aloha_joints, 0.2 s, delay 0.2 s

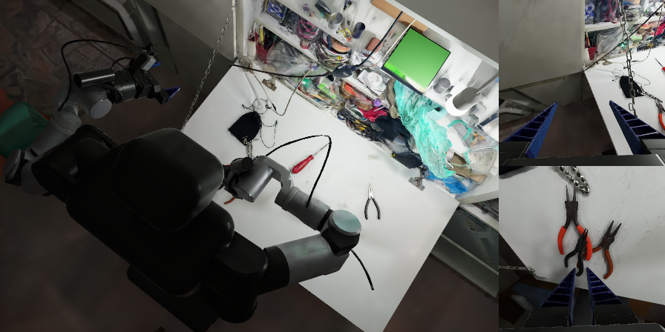R joints -59 -46 81 -121 -62 58 8, 177 -8 34, -9 36 -93, -19 -92 -34, 23. L joints 25 36 27 -142 56 59 97, 340 319 197, 78 -22 -59, -27 -96 -1, 103. Camera 60 -203 1276, 17 13 -98, 58 -81 0
[0.436, 0.634, 0.464, -2.483, 0.975, 1.032, 1.689, 1.00, -1.027, -0.808, 1.408, -2.117, -1.081, 1.012, 0.135, 0.22]

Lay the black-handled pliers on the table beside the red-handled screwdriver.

[0.436, 0.634, 0.464, -2.483, 0.975, 1.032, 1.689, 1.00, -1.012, -0.781, 1.423, -2.084, -1.062, 1.000, 0.131, 0.00]
